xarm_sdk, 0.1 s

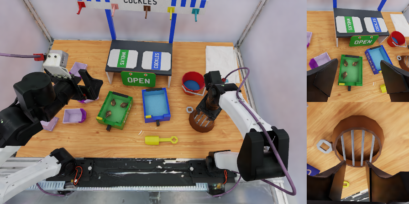R 226 -286 72, 21 -15 -97, -62 -78 -1, 38. L 236 171 334, 90 -32 -28, -26 -94 24, 85. Camera -112 -39 855, 46 -1 -89, 0 -100 2
right.set_servo_cartesian([225.9, -285.5, 71.9, -179.3, -14.9, -38.5])
right.set_gripper_position(378)
left.set_servo_cartesian([235.7, 170.6, 334.3, 139.9, -68.3, 22.7])
left.set_gripper_position(850)

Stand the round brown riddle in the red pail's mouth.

right.set_servo_cartesian([234.2, -289.5, 51.6, -178.5, -15.9, -38.7])
right.set_gripper_position(375)
left.set_servo_cartesian([235.7, 170.6, 334.4, 139.9, -68.3, 22.7])
